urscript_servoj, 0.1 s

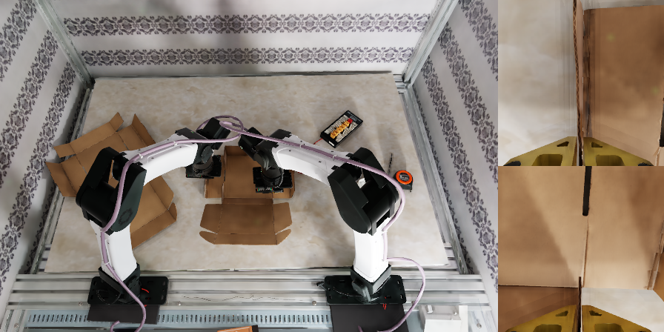R joints 41 110 78 -56 4 39, 270 -75 51, 6 -3 -100, 4 -100 4, 1. L joints -30 108 71 -42 -10 -30, 333 123 44, 26 6 -96, -2 -100 -6, 1. Camera -179 -23 966, 50 1 -87, 0 -100 -2
servoj([0.7180, 1.9271, 1.3566, -0.9758, 0.0642, 0.6775]) # right
rq_move(252) # right
servoj([-0.5284, 1.8871, 1.2428, -0.7345, -0.1717, -0.5300]) # left
rq_move(252) # left

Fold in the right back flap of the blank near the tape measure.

servoj([0.6482, 2.0729, 1.5342, -1.1479, -0.0681, 0.6301]) # right
rq_move(255) # right
rq_move(255) # left
